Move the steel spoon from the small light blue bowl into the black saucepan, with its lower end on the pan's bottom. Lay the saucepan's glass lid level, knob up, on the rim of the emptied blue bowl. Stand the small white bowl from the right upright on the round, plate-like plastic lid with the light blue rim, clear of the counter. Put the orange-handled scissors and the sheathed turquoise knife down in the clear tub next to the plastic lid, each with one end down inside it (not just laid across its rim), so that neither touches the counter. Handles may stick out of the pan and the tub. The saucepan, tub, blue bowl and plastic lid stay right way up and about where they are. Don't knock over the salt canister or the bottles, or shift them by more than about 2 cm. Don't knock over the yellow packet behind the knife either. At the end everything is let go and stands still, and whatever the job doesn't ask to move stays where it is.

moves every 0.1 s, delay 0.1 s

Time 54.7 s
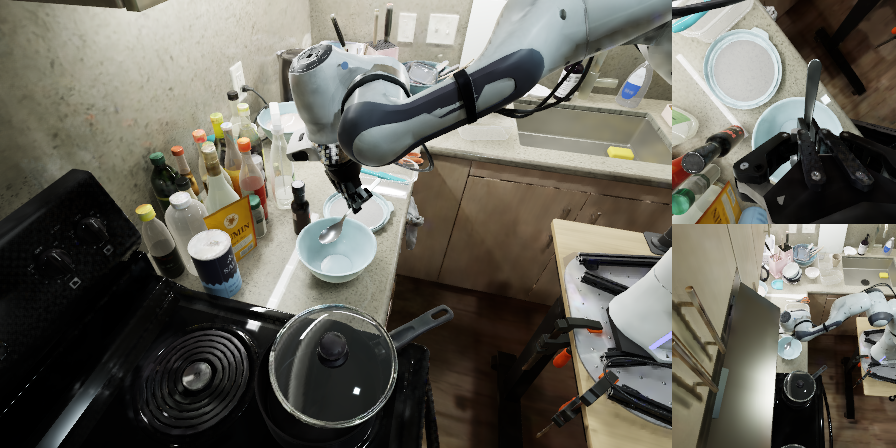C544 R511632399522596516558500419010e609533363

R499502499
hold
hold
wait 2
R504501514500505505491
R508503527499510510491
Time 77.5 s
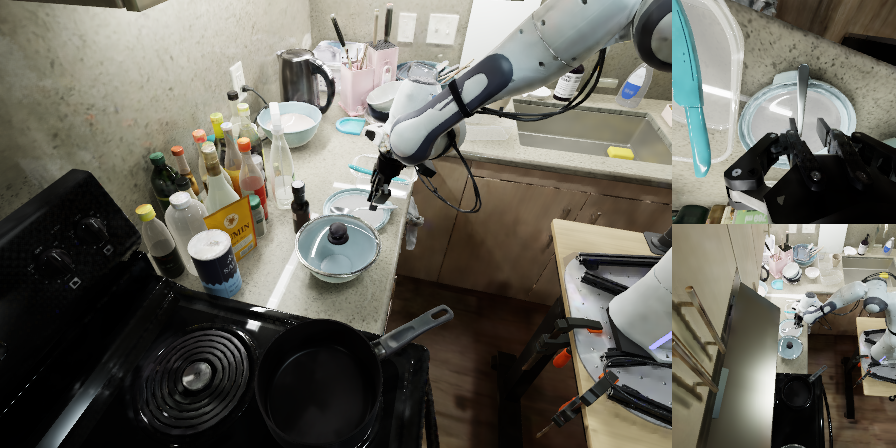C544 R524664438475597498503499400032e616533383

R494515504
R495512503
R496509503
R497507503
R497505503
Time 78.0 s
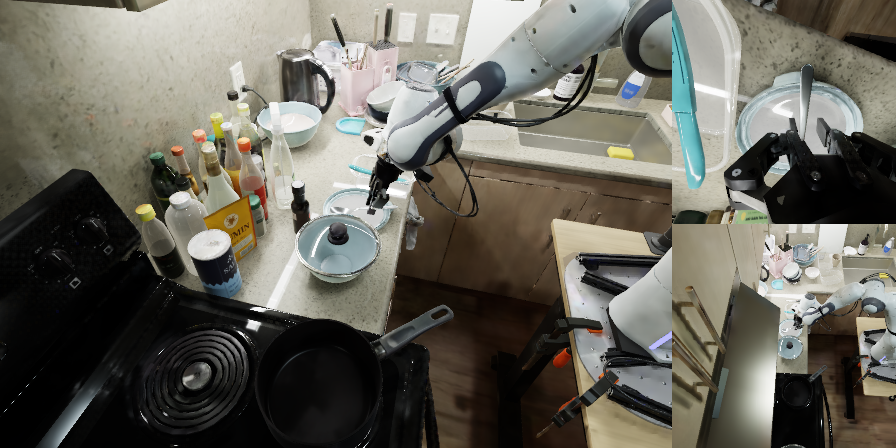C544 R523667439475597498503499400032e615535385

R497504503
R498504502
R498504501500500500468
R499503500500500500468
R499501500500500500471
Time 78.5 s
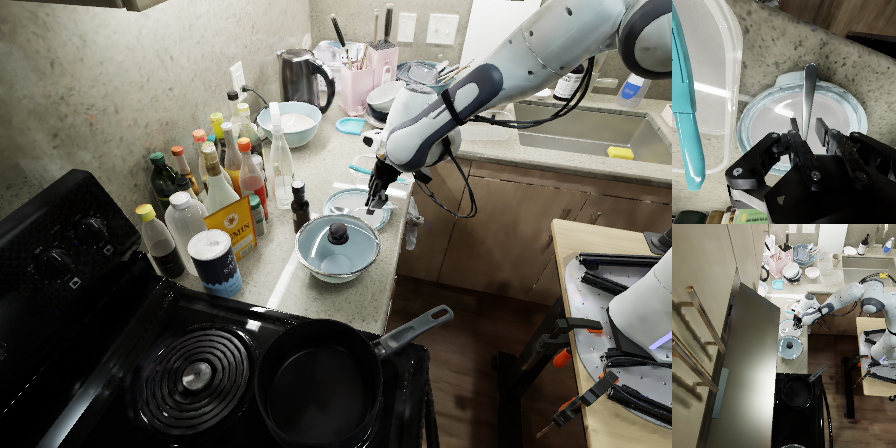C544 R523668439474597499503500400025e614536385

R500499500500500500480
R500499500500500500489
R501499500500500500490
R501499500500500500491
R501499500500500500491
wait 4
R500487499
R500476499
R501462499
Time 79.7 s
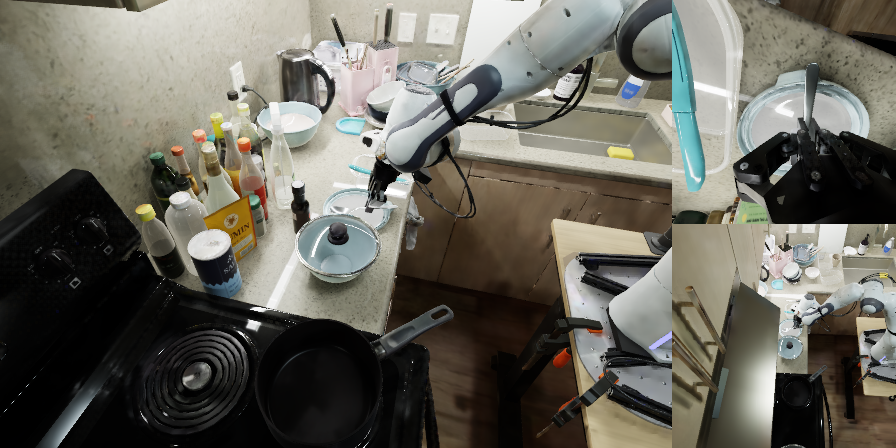C544 R522668440474597499503500400010e614536385

R503452498
R506452497
R509456497499501497491
R511471497500501496491
R511485497500502496491
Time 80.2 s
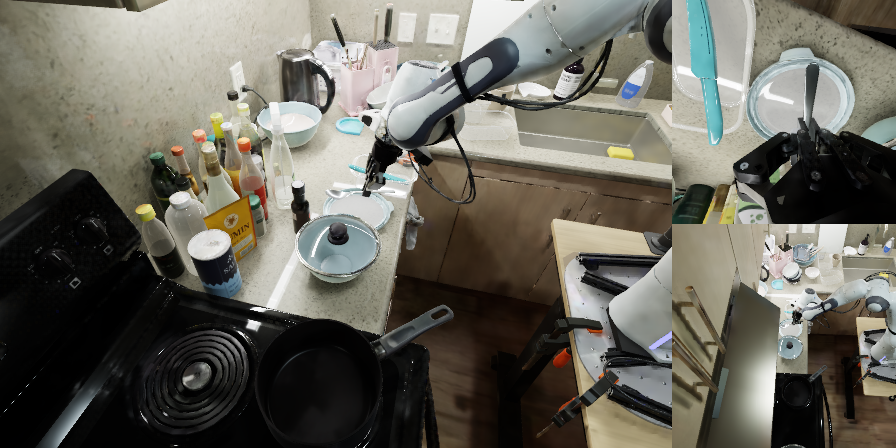C544 R520652440471596498504500400010e619530382

R511495497500502496491
R512501497500502495491
R512501497500502495491
R511501497501501496491
R509500497501501497491
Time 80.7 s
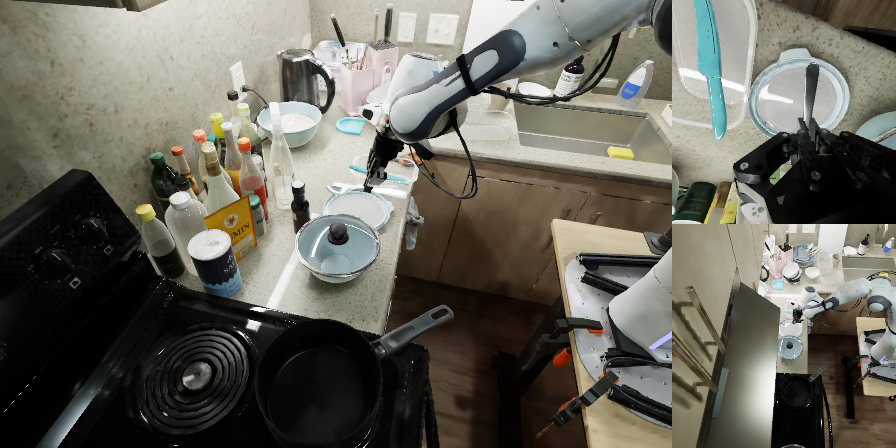C544 R521651440472596498504499400010e620529381

R506498497
R504497498
R502497499
R501498500
hold
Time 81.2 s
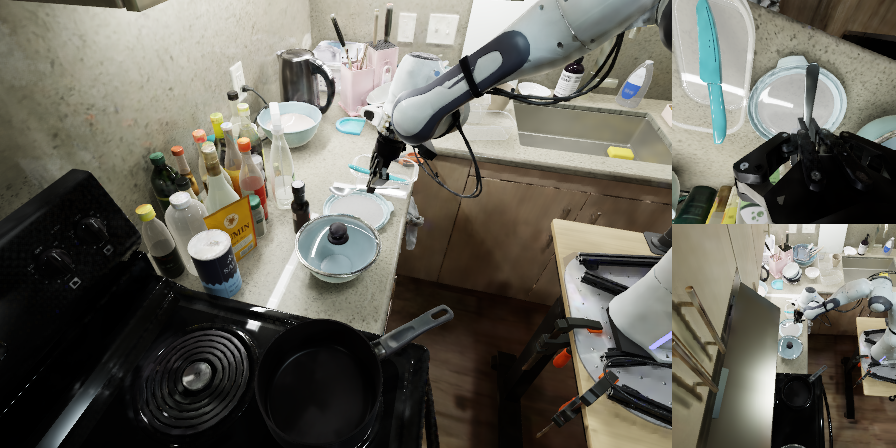C544 R522651439475597499503500400010e621528380

hold
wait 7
R498487497500500498491
R498473494500500496491
R495455477500500493491
R493441460500501492491
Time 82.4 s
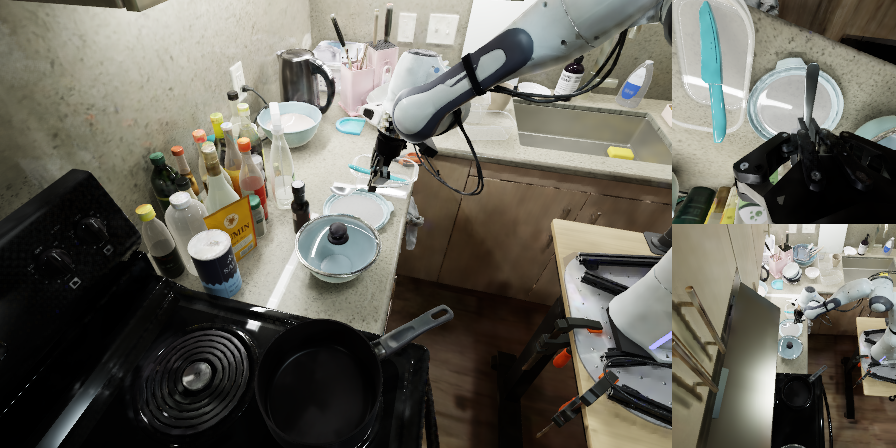C544 R523648438477597499503500400010e622527379

R490442439500501492491
R489449424500501492491
R490461416501501491491
R492471413501501491491
R492476413501502491491
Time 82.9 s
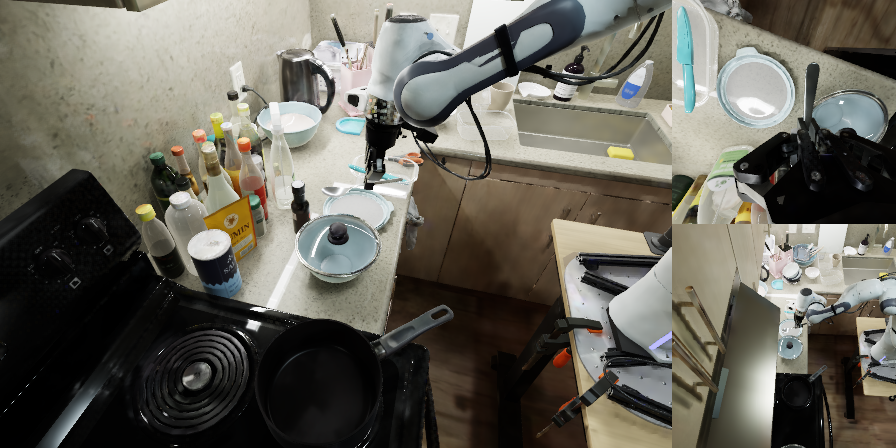C544 R518630414489599499504499400010e627520368

R491478414500502491491
R490477414500501491491
R487475415500501492491
R485474415501501492491
R484474415501501492491
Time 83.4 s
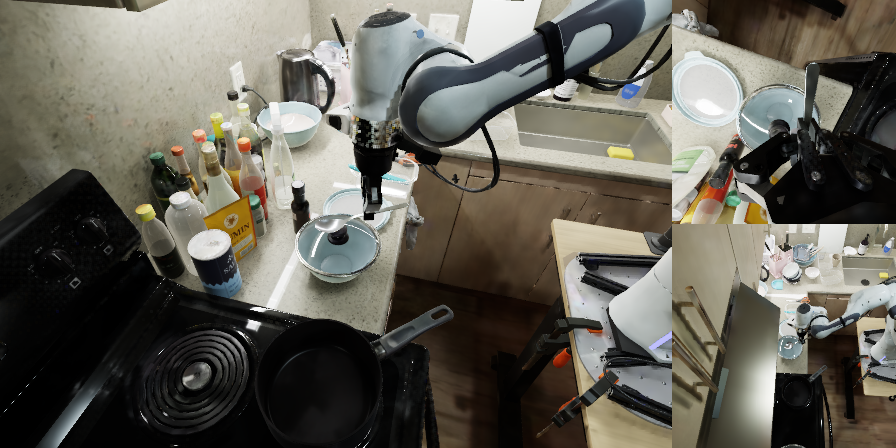C544 R516622379501600499503499400010e628518359

R483475415501501491491
R480477414500501491491
R478479414500501491491
R475481414500501491491
R474485414500501491491
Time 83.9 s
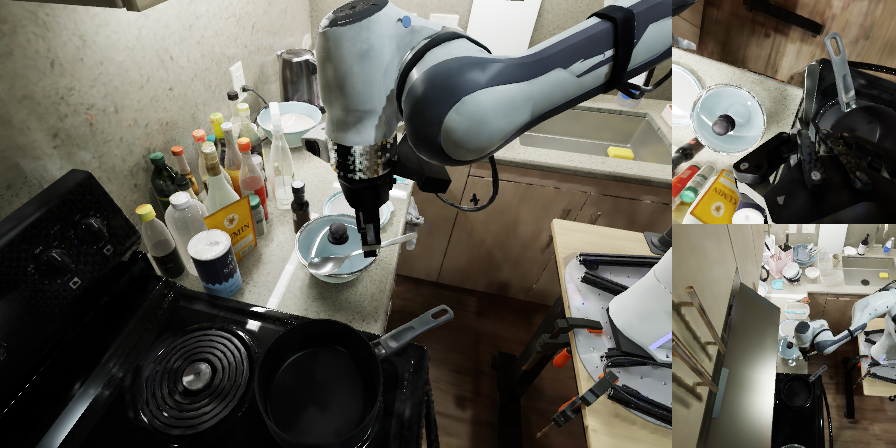C544 R513611346512599500503500400010e623521352

R473488413500501491491
R474503420500501491491
R474515427500500491491
R477533450500500494491
R479545469499501496491
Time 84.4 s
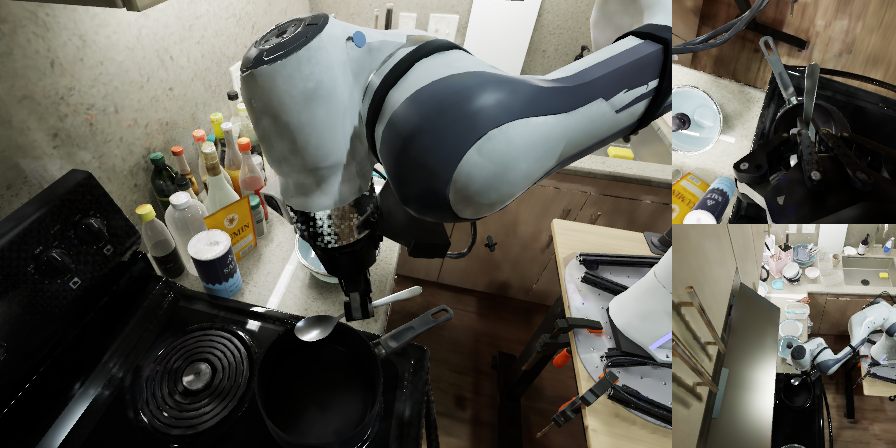C544 R509608316523597502502501400010e611531344

R484551485
R487550493
R488547495
R491546496
R494546497
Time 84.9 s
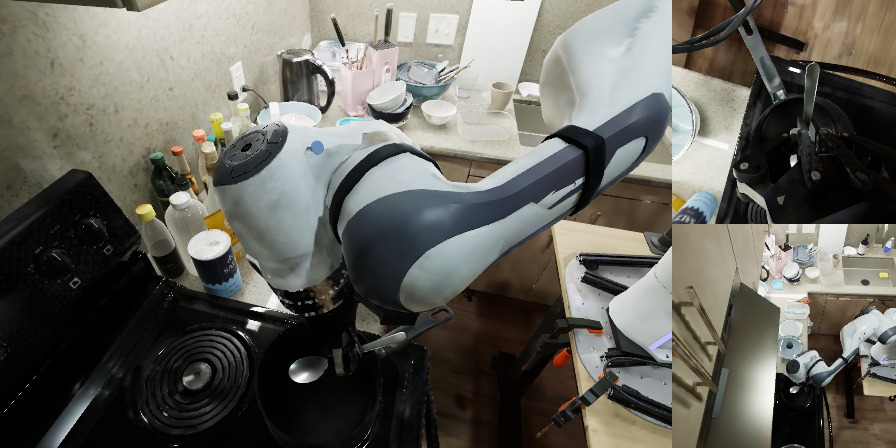C544 R506625310526596502502501400010e603540341

R496545498
R496539499
R496532499
R496525499
R496521499
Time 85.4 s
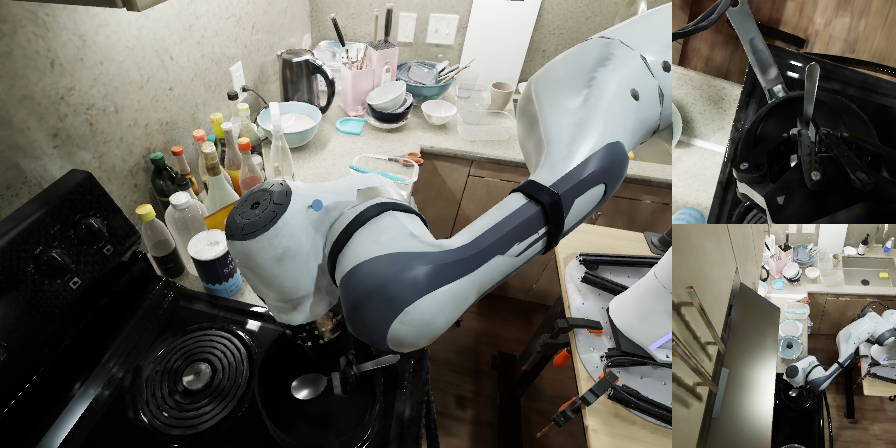C544 R506639310527596502502501400010e600543340

R496515499
R496511499
R496507499
R496506499
R497505499
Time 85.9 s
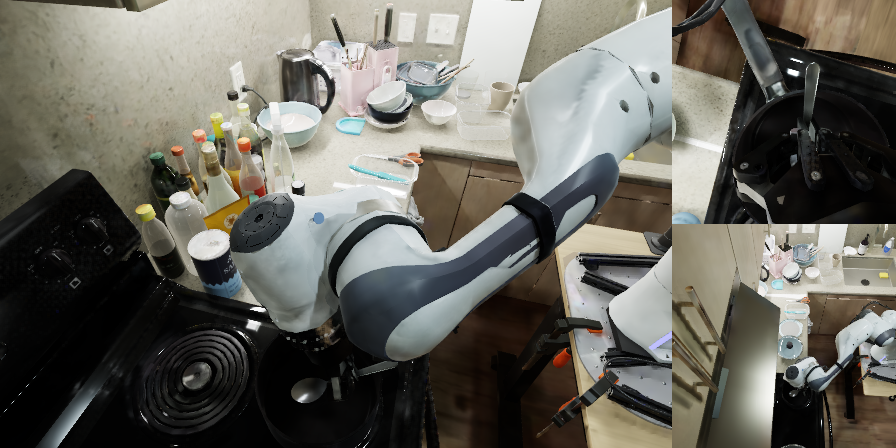C544 R505642310526597501502501400010e600544340

R498504498
R499502498499499500521
R500501498499499500521
R500499498499499500520
R500499498499499500511
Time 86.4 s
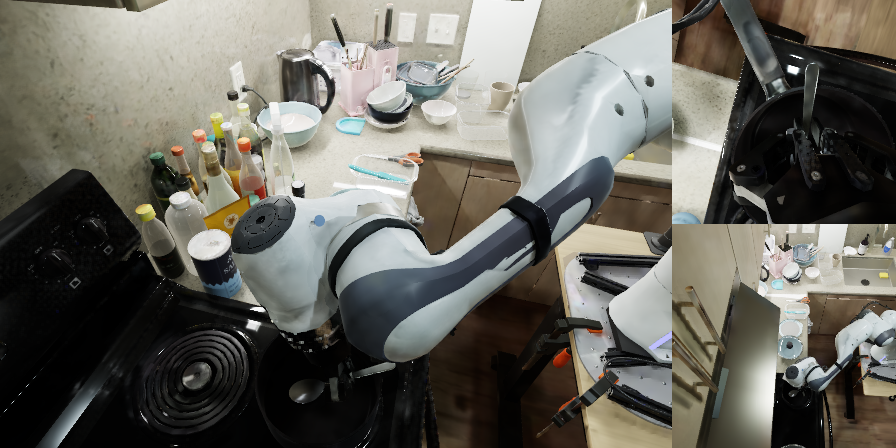C544 R505643310525597501501501400023e600544341

R501499498
R501499498
hold
hold
hold
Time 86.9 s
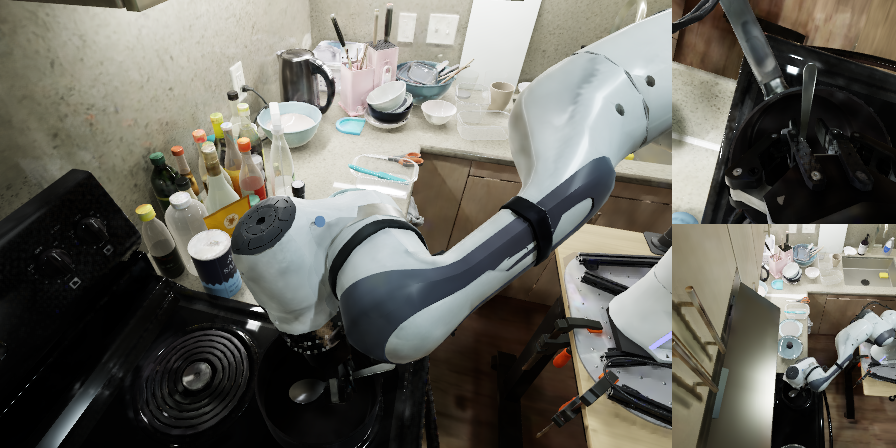C544 R505643310525597501502500400030e600544341

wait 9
R500485500
R500471500
R504453512500501503500
R509441524501502505500
R520454550501502506540
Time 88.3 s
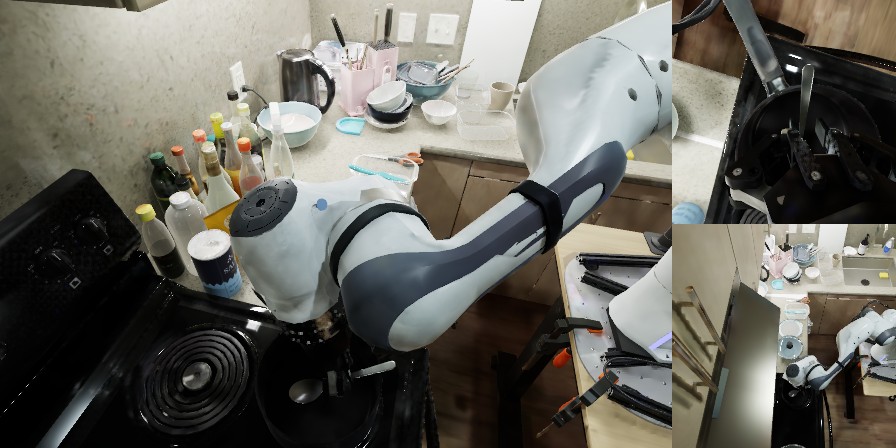C544 R503637311522598500502500400030e602541342

R531472573501501506540
R538494589501501507540
R541509595501501507540
R543515594501502507538
R543515590501502508529
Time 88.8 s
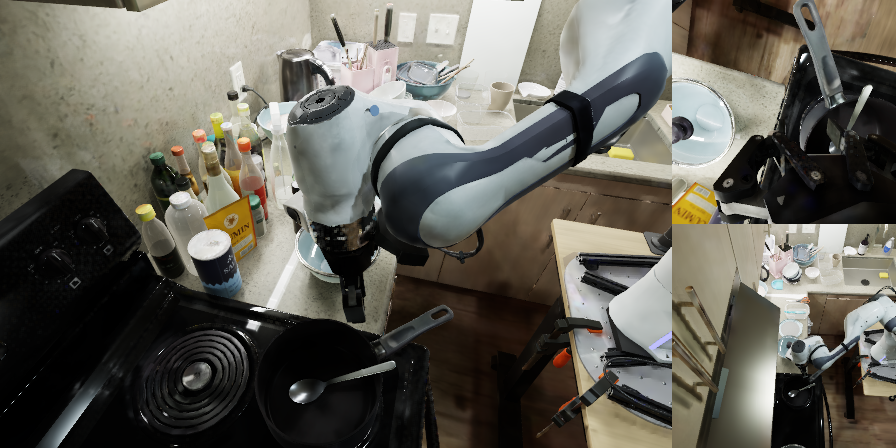C544 R511629342513599501499501400067e617525351

R542513586501501509520
R541510585501501510512
R539509584500501510500
R537508584500501510500
R535508584500501510500
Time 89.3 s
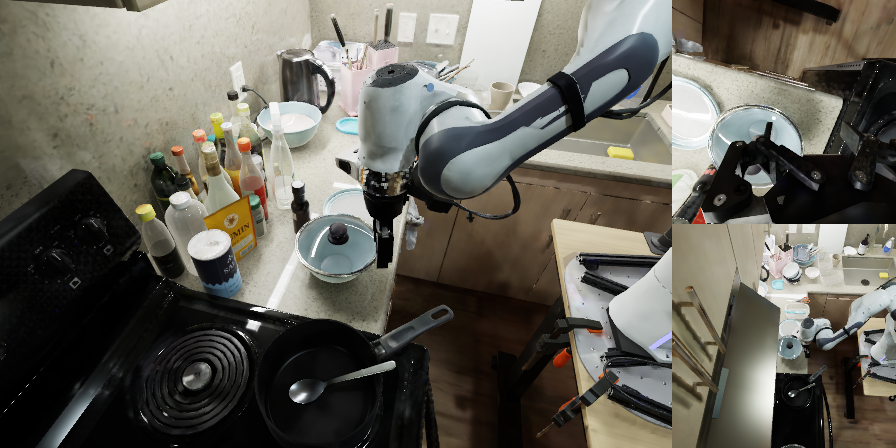C544 R523635373503600502497502400088e628518358

R533509583500501510500
R532509583500501510500
R530509583500500510500
R528508583500500510500
R527508584500500510500
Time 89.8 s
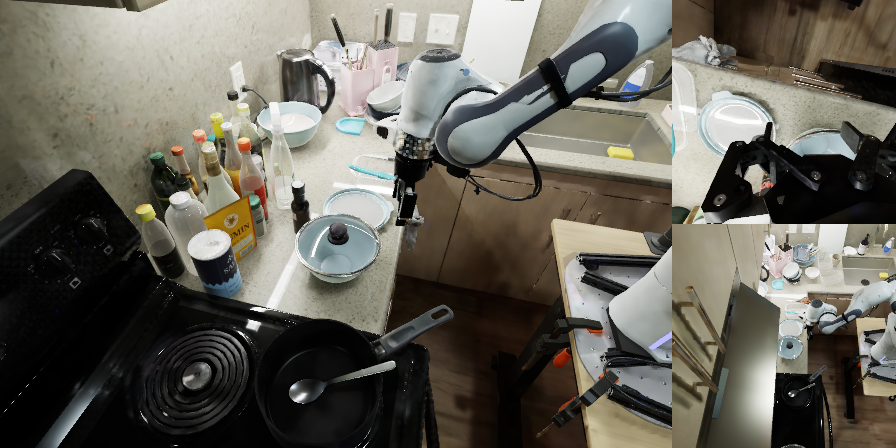C544 R536640406491600502495502400088e635515364

R525508585501501509500
R523510586501501509500
R521513588501500509500
R520515589501500509500
R517516592501500509500
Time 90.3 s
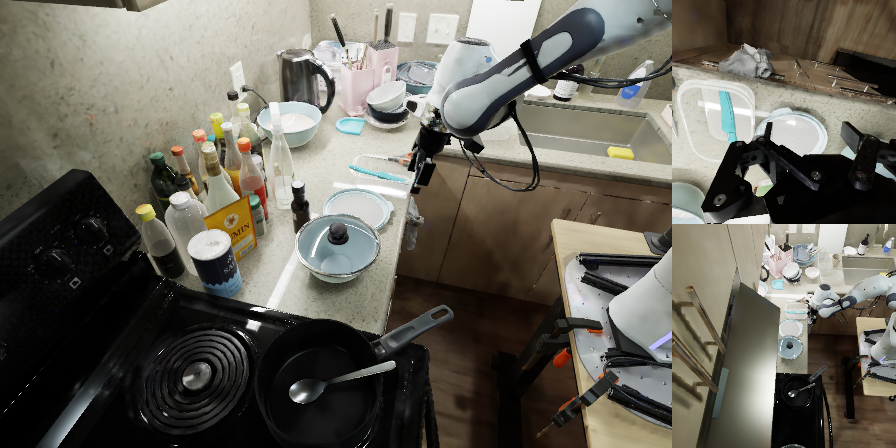C544 R549644438479598502492501400088e637516372

R515516595501500509500
R513516596501500509500
R511517597501499509500
R509517592500499509500
R507516587500498509500
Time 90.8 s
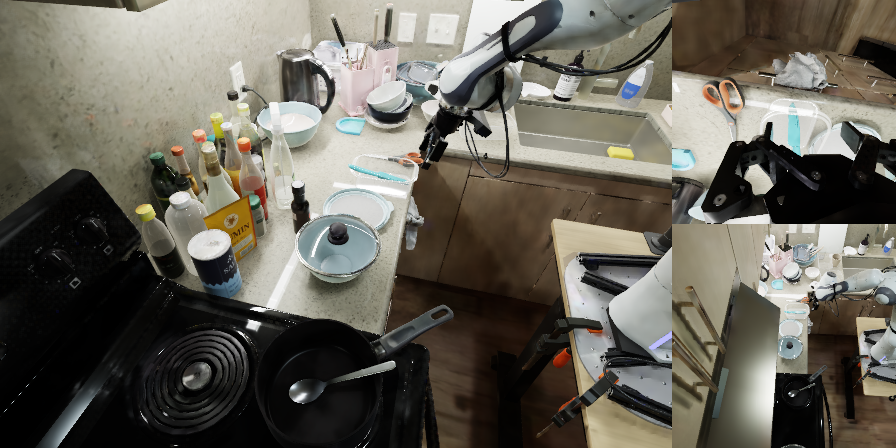C544 R563649474468595505489501401088e634523386

R503515578499498508500
R500513571499498508500
R496511559499498507500
R494509550499498506500
R490507533499498504500
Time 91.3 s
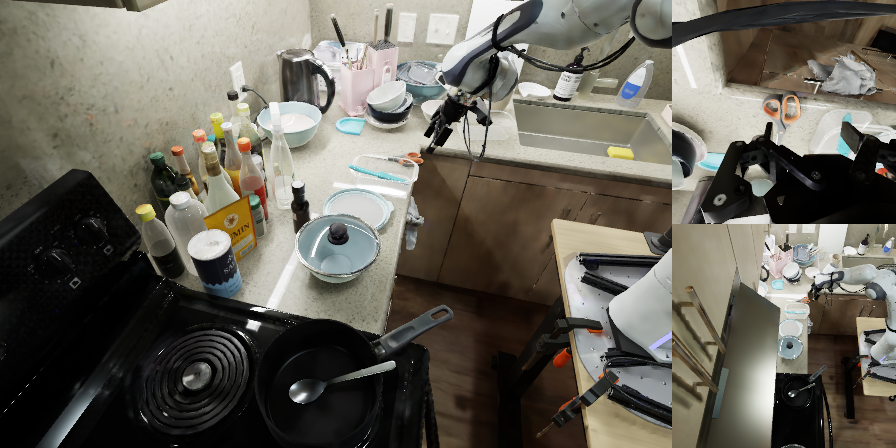C544 R570653497461592506487501401088e633532399

R487504520499498503500
R485502510499497503500
R485501506499497502500
R488500504499497502500
R492501505
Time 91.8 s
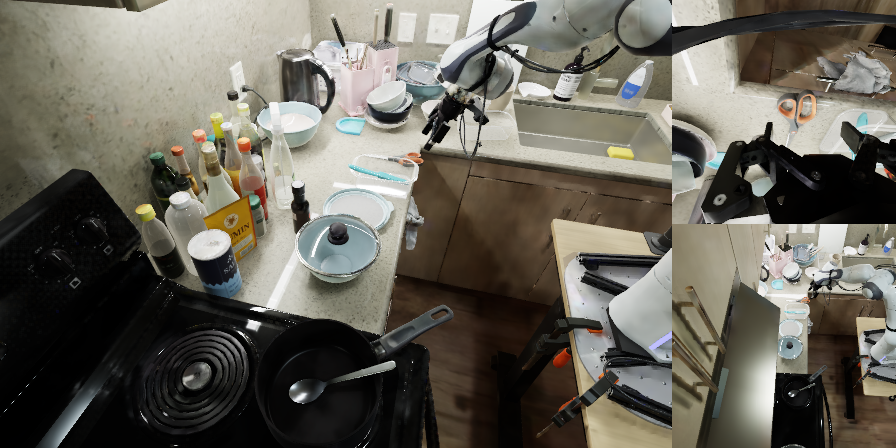C544 R569654502459591505488500401088e633536404

R496502504
R499502503
hold
hold
hold
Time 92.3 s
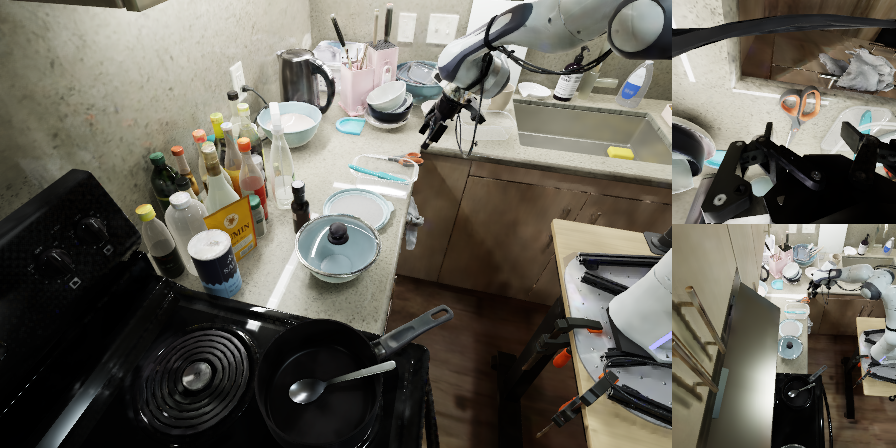C544 R567655504458591504490500401088e632538405

R500498498
R500498498
R500499498
R501499498
R501499499
R501499499
R501499499
R497509499500502500500
R493519499
R491528499500503500500
R490536501501503499500
R492534504501502499500
R493529506
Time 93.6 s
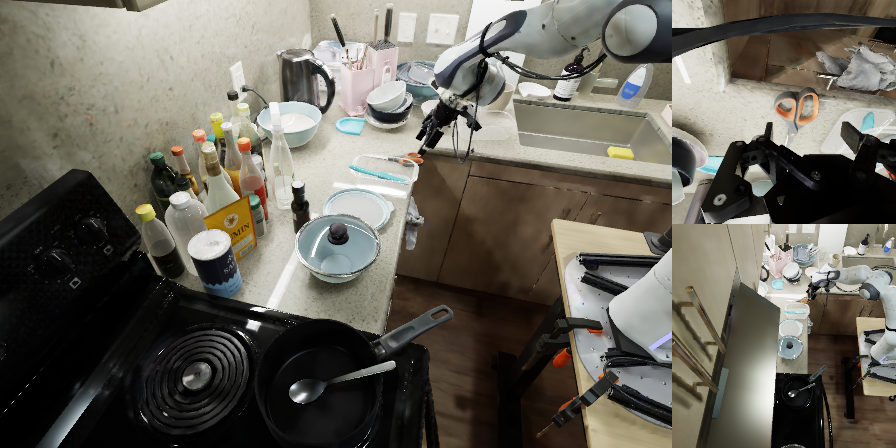C544 R565660502458591503488498401088e631540407

R493523508
R494519509503501500500
R494517509503501500500
R495516509
R495515508
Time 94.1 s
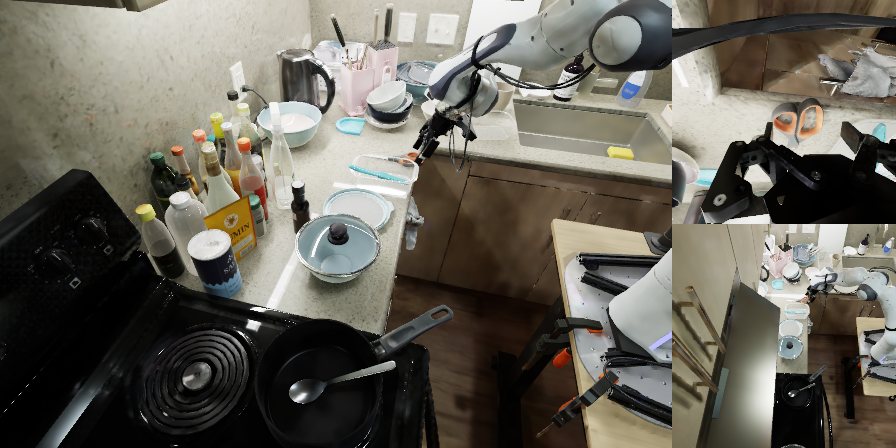C544 R564667501458591503488497401088e629544409

R495514508
R496511508
R497508508
R498506508
R498505507
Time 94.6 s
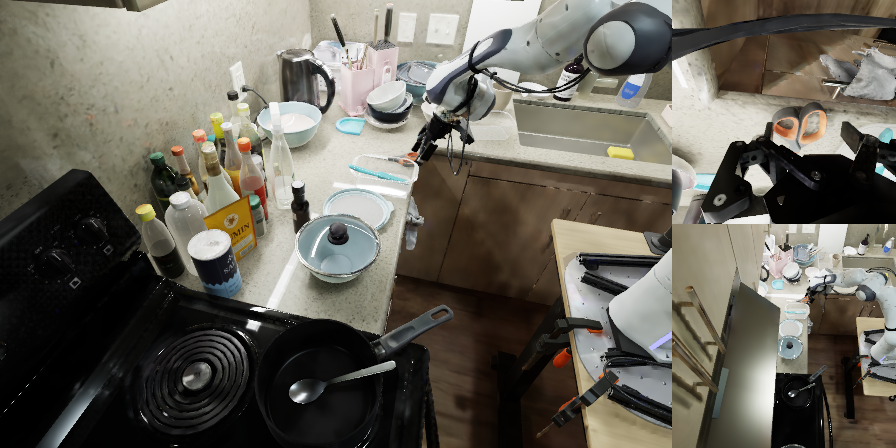C544 R563670502458591503487498401088e628546410

R498505506
R498504504
R499503502501500500460
R500501501500500500460
R500499500500500500460
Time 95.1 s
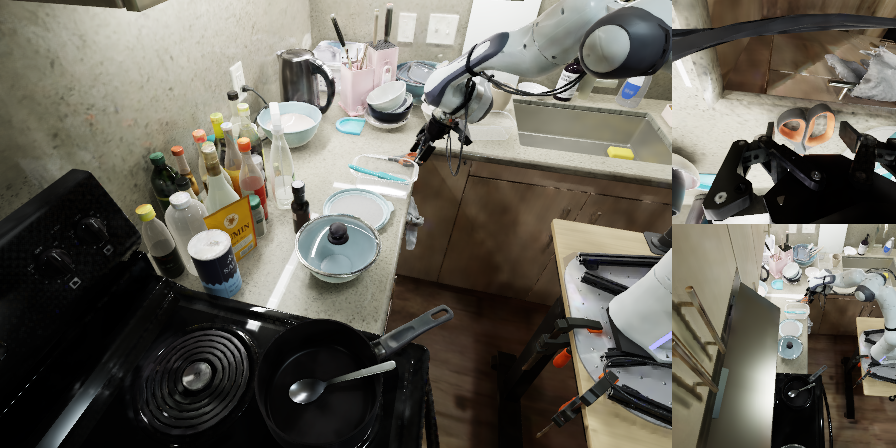C544 R562672504458591505487500401080e627547411

R500498499500500500460
R500499499500500500460
R501499499500500500460
R501499499500500500460
hold
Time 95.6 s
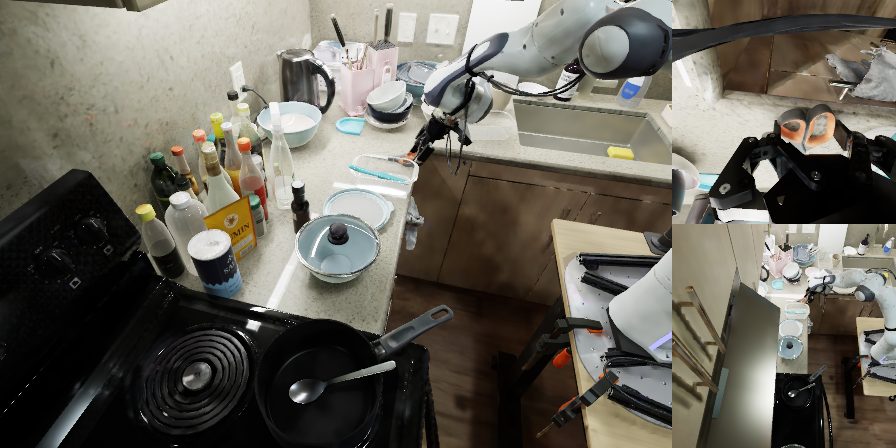C544 R562672504458591505487500401070e627547411

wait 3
R501487499
R500476499
R501462499
R502452497
R504452494
R507456491497500497490
R509472489497500496490
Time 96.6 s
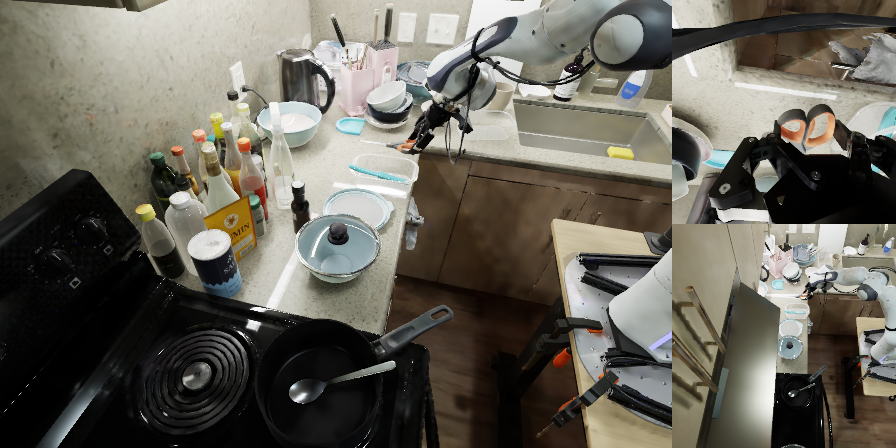C544 R560659506455589507488502401070e629543408

R510486488497501496490
R509496488497501496490
R509501489497501495490
R508501490497501496490
R507500491497501496490
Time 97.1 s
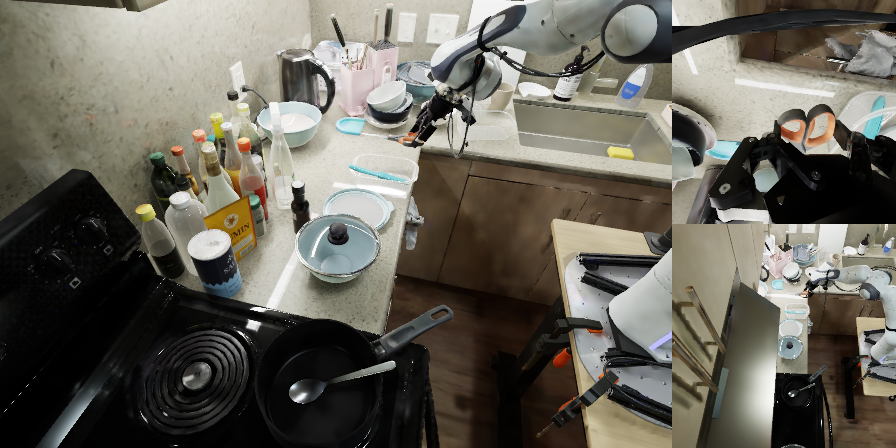C544 R561654506455589507488501401070e630540406

R506498492498500497490
R504497494
R503497497
R502498498
hold
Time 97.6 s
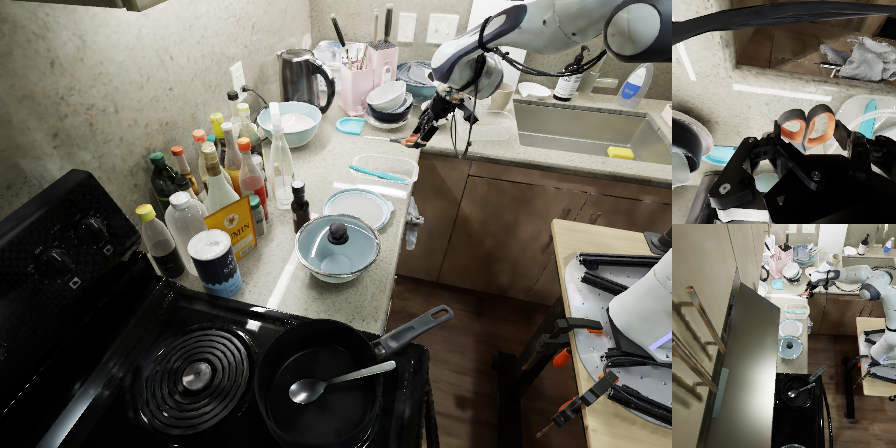C544 R562654504458591505487500401070e630538405

hold
R499502501
R499501501
R498501502
R498501502
R499501502
R499501502
R498501502
R498493492499501497490
R497485483498501493490
R495470466497502489490
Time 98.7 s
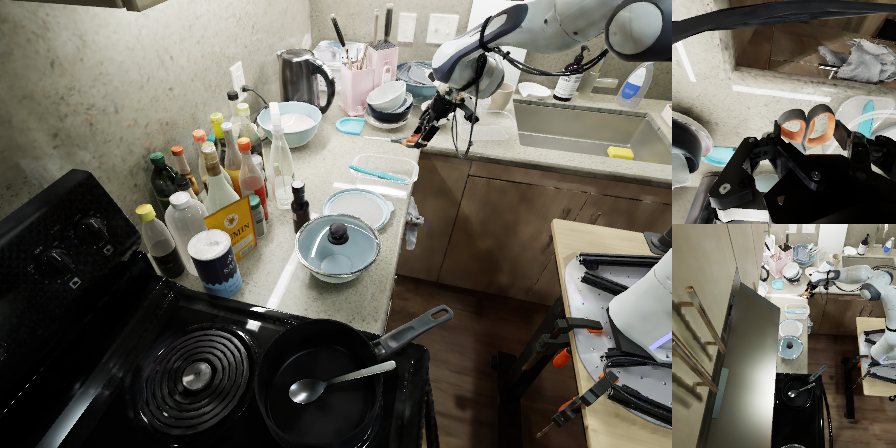C544 R563654503460591505487499401070e630537404

R494457452496503486490
R496451443496503485490
R499450439496504485490
R503459443496505483490
R505469448496505481490
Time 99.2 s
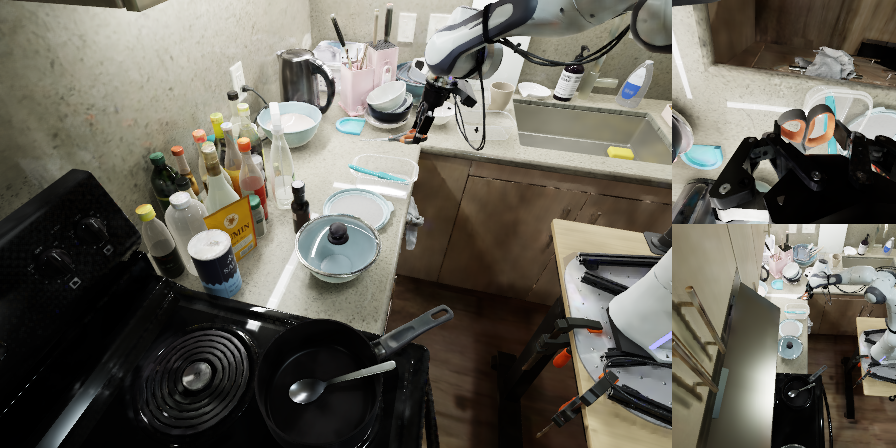C544 R558638485480598500485497401070e628529392

R506494463497504486490
R505516477498503491490
R506534489499503496490
R507543497500502497490
R503544503
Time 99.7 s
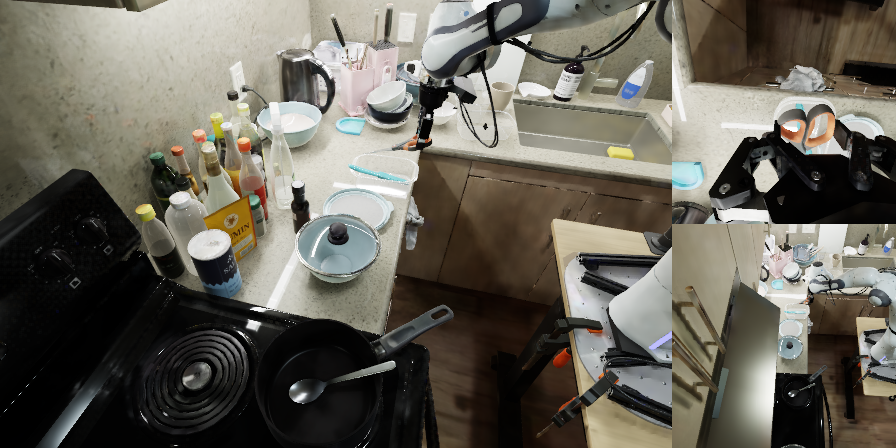C544 R559639474492600497482495402070e628526386

R499542505
R495534505
R493526504
R491520502501500503490
R491516502500500504490
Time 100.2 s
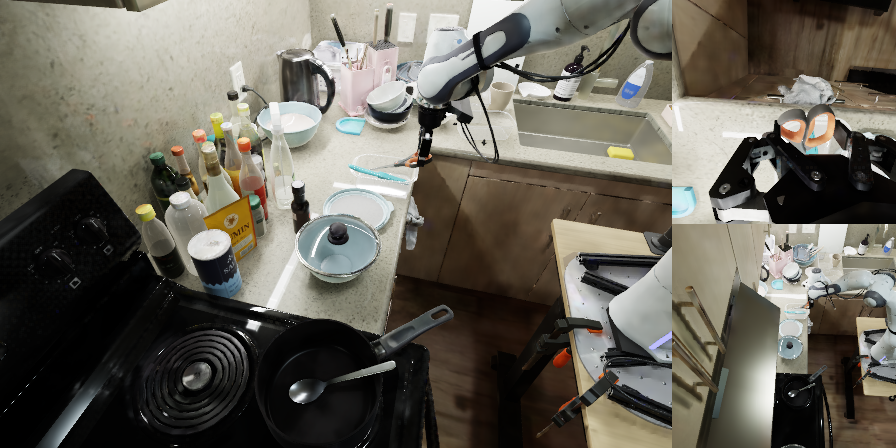C544 R562652475496600498481497402070e624530389

R491511501500501504490
R491507502500500504490
R492504502501500504490
R492503502501500504490
R492503502500500504490
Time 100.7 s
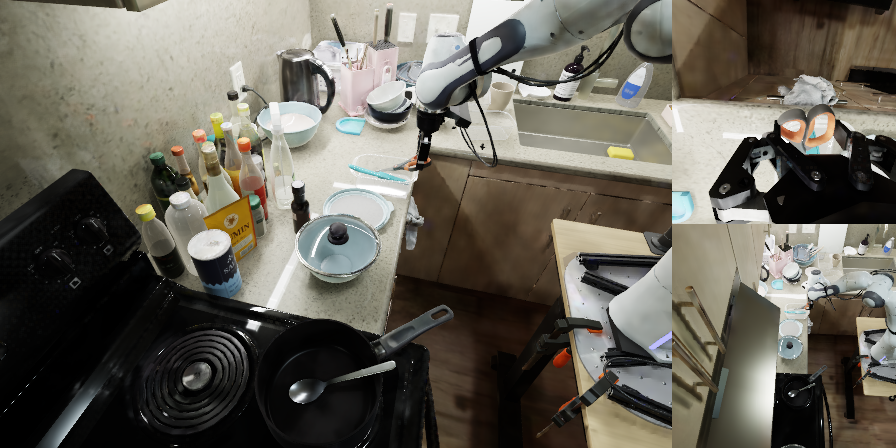C544 R562655475496600498481497402070e623531390

R492504501500500503490
R494504501500500503514
R496503501500499502511
R498502502500499501511
R500500501500500501505
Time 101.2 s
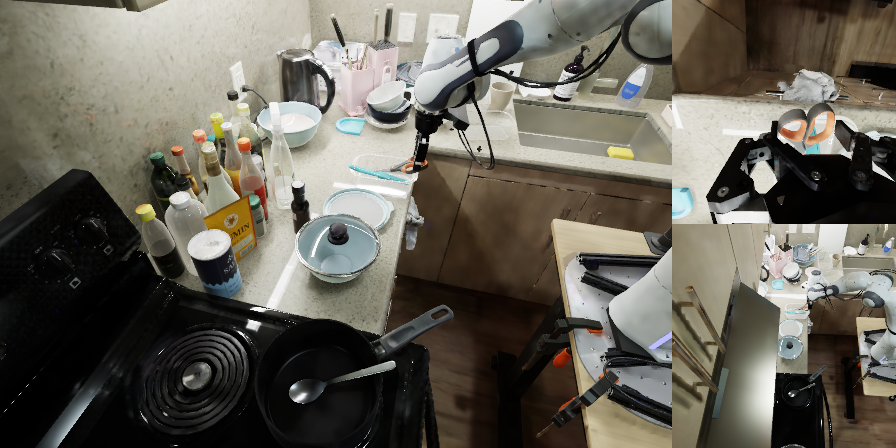C544 R559656475493600498481497402078e623532390

hold
hold
hold
hold
hold
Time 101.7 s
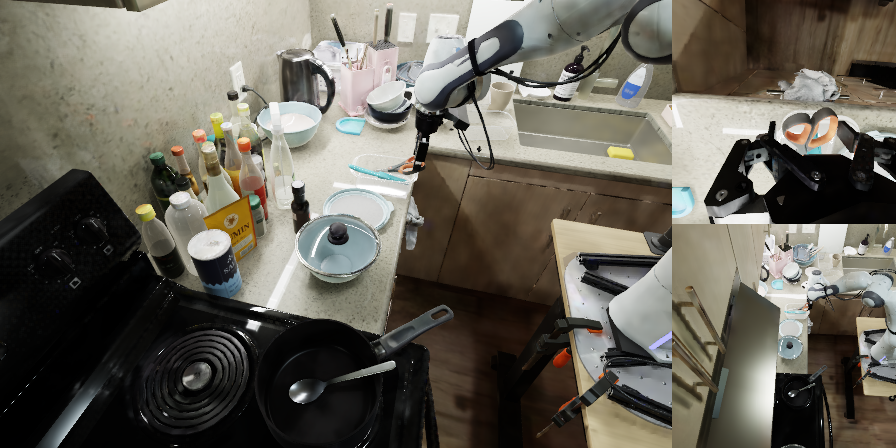C544 R559656475492600498481497402081e623531390

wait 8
R501487500
R502474500
R509461513505497499500
R518451526510493498500
R532460546513492497460
R542473560514491497460
R547490570513491496460
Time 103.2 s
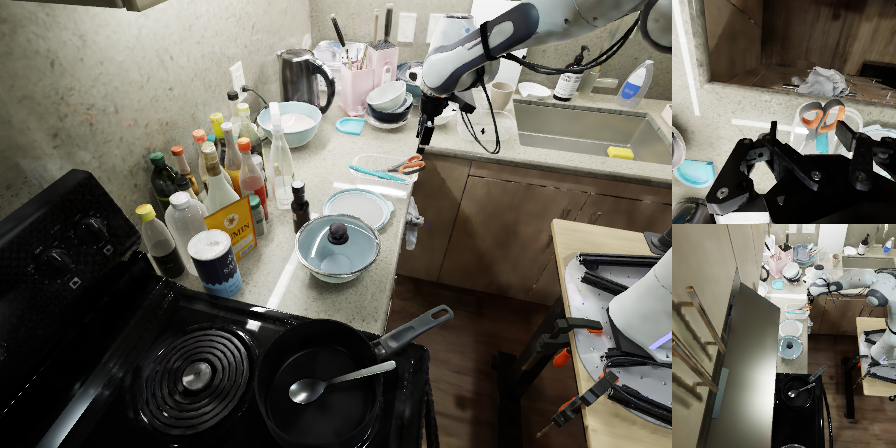C544 R563643484491599507486506401073e627528389

R549502576513491496468
R546507580514491495477
R541509583515491494486
R538509584515491494495
R536509585515490493500
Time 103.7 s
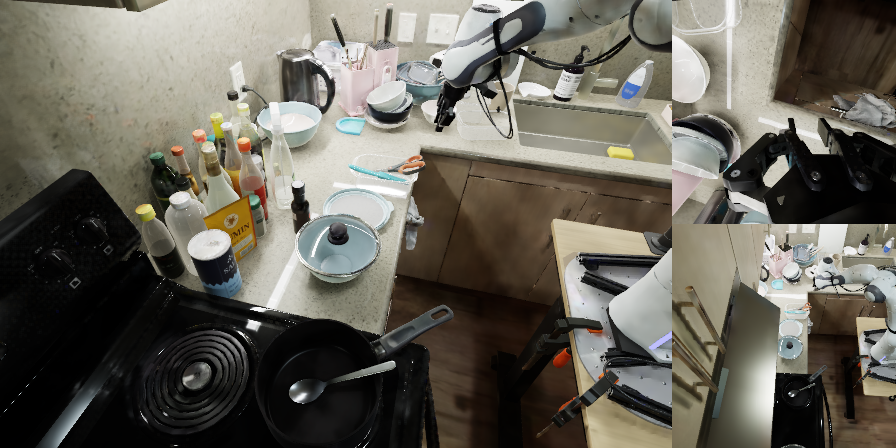C544 R582642510491597523495522403035e631531396

R533509582515491493500
R531508578514491494500
R526508570512492494500
R521507563511492495500
R515506553509493495500
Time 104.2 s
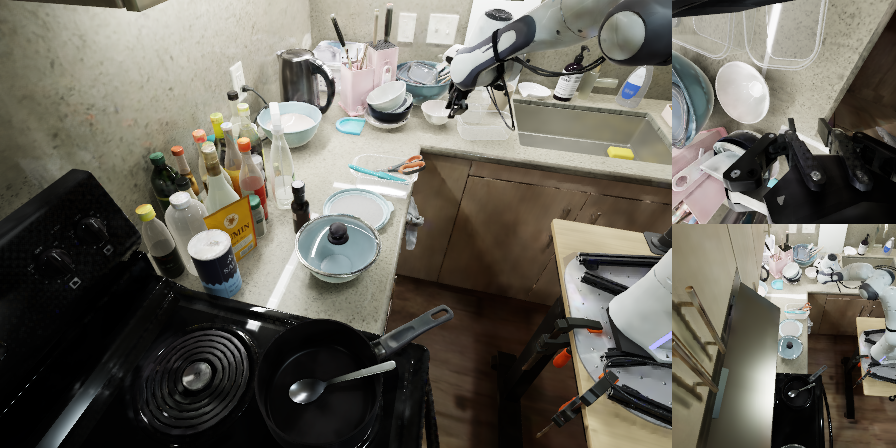C544 R597644536493592538505538408035e632539407

R511506546508494496500
R504505532505496497500
R498504521503497497500
R494503513502497498500
R493502509501497498500
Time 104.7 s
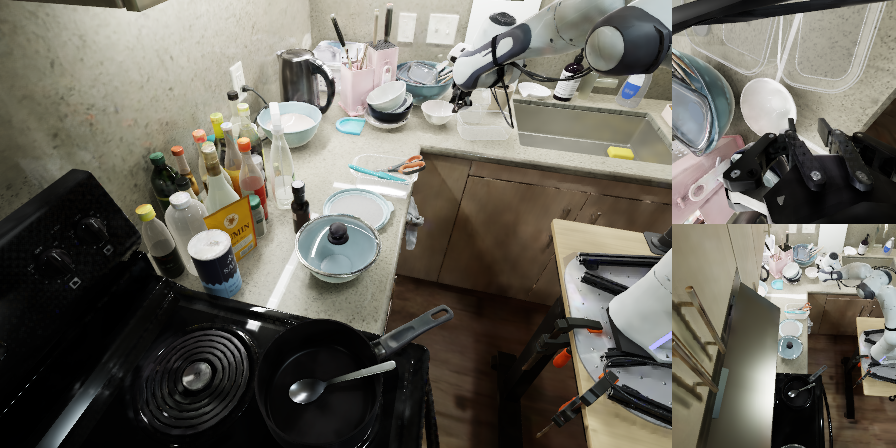C544 R602645547494590544509545411035e633546413

R494502507501498498500
R496502507501498498500
R498503506
R499503504
R500502502
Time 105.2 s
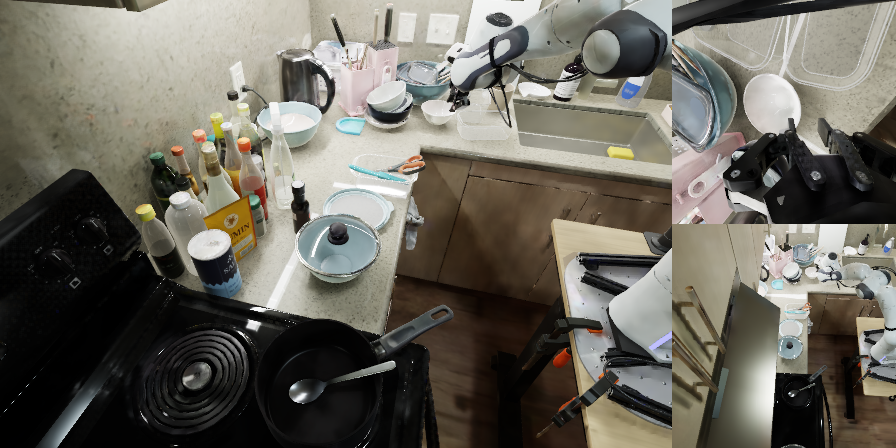C544 R601645549494589545511546412035e633547414

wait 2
R500499498
R500499498
R500499498
R500499498
R500499498
R500499498
R500499498
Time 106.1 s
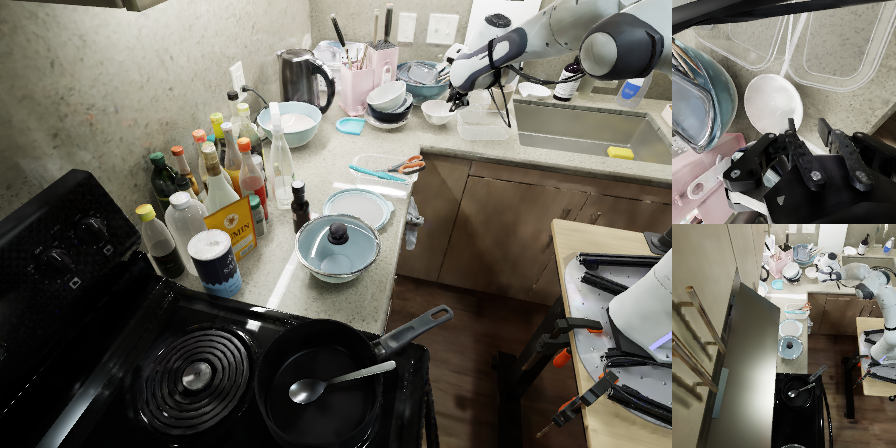C544 R600646549494589545512546412035e632548415

R499508502
R497516507
R496525512
R496532518
R496533520
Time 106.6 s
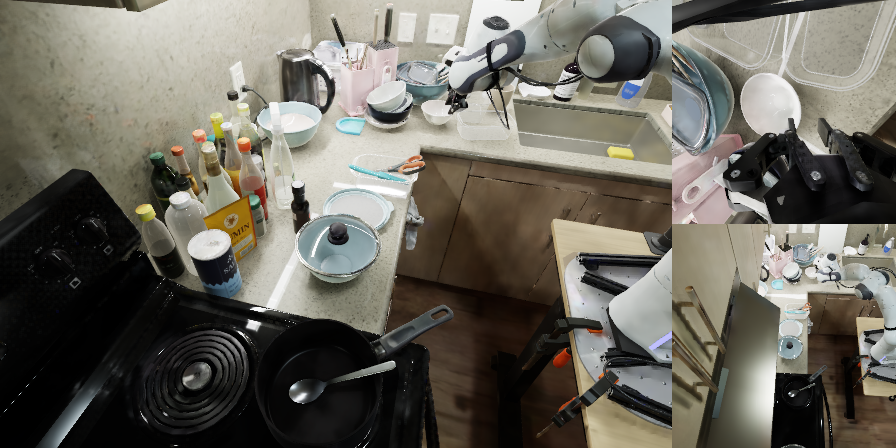C544 R600649550494589544511545411035e632550416

R497531520
R497524518
R496518516
R496514514
R496513512
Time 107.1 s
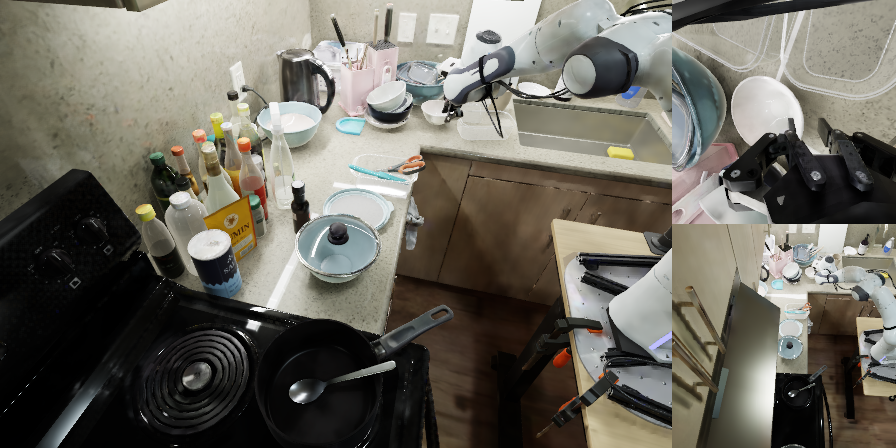C544 R600658554495590544511544411035e632559420

R497510509
R498508507
R498505505
R498504504
R498503503
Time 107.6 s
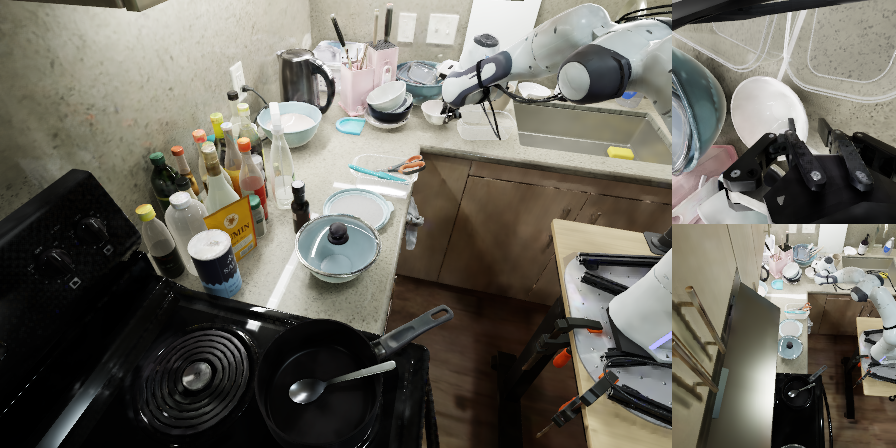C544 R599660556495589545511545411035e632562422

R498504503
R498504503500499500465
R499503502500499500465
R499502501500500500468
R500500501500500500477
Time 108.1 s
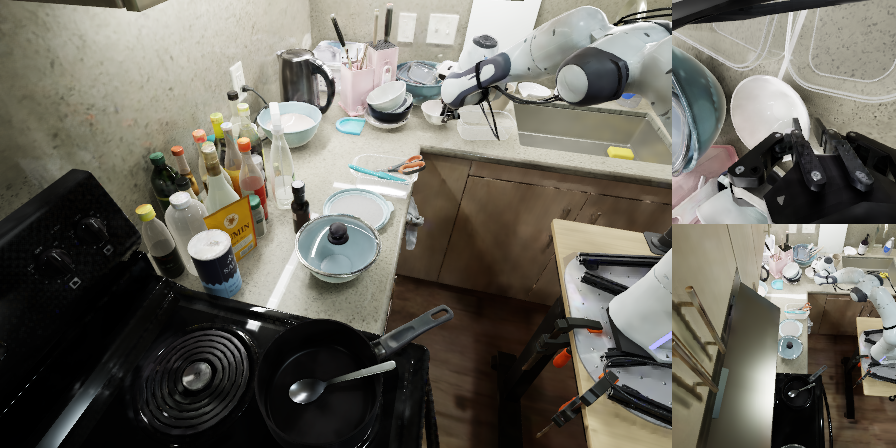C544 R599661557494589545512545412018e632563422

R500499500500500500486
R500499499500500500495
R500499499500500500495
R500499499500500500495
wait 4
R500488499
R500476499
R500462499
